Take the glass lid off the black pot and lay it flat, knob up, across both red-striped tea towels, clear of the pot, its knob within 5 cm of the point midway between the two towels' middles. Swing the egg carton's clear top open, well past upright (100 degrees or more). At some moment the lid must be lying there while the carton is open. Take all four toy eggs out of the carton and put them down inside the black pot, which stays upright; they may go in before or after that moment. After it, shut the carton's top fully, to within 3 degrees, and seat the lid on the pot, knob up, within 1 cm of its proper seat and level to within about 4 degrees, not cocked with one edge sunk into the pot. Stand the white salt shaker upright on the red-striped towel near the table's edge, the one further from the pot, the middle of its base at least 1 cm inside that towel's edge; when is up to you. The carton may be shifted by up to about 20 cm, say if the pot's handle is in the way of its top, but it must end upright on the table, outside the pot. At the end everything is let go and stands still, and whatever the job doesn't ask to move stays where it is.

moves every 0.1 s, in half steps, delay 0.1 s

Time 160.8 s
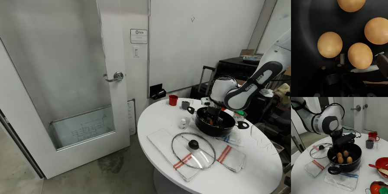C527 R614637411501600500551500414054e665483357

R499378496489504496500
R505350493485506496500
R512334488481506497500
R540368482481504497508
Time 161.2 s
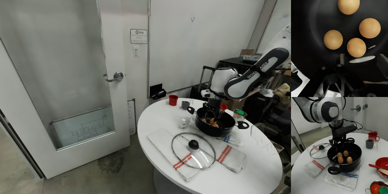C527 R614618412506600495548493413054e668473354

R563406476484502498508
R581442474484502500506
R561474475486500504500
R559492477486500504500
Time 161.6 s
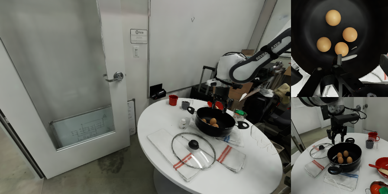C527 R624606411510599490546487412062e673463350

R562500479486500504500
R570502480486500504500
R556500486491500505500
R561498487491500505500
